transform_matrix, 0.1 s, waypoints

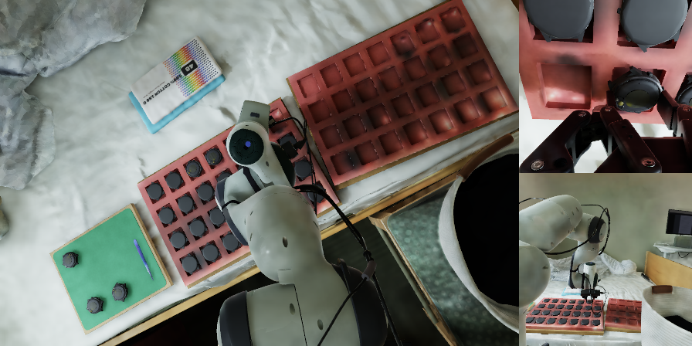R 239 -665 56, 18 -26 -95, 83 56 0, 45. Camera -6 -457 1137, 20 -8 -98, -98 -2 -20
matrix: -0.527 0.831 0.177 0.239 0.790 0.556 -0.257 -0.665 -0.312 0.005 -0.950 0.056; gripper: 0.045

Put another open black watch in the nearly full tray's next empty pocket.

matrix: -0.531 0.827 0.184 0.242 0.781 0.562 -0.271 -0.669 -0.328 0.000 -0.945 0.051; gripper: 0.005
